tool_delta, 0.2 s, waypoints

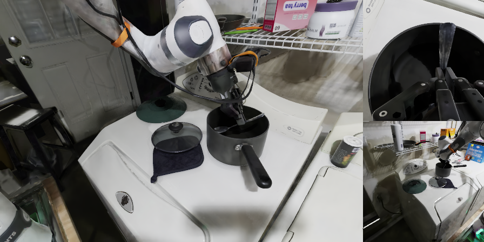R 155 326 456, 40 89 -22, -45 -2 -89, 9. Camera 449, -4 57 82, 100 8 0

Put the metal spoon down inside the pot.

R496493525502502501492
